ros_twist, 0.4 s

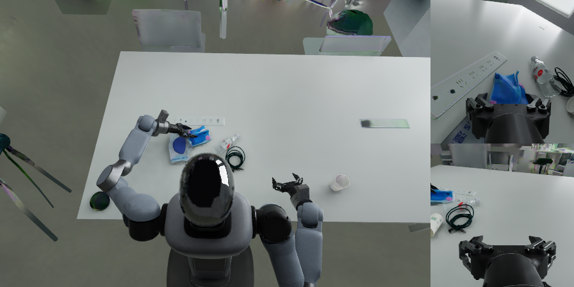R 303 -351 132, 79 17 -58, 22 -97 2, 103. L 594 115 41, 21 -76 -61, -80 -49 35, 88. Camera -178 -23 1343, 47 1 -88, 2 -100 0

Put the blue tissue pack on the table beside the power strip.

right_twist: {linear: {x: 0.000, y: 0.000, z: 0.000}, angular: {x: 0.00, y: 0.00, z: 0.00}}
right_gripper: {position: 0.103}
left_twist: {linear: {x: 0.007, y: -0.020, z: -0.015}, angular: {x: -0.01, y: -0.01, z: 0.02}}
left_gripper: {position: 0.084}
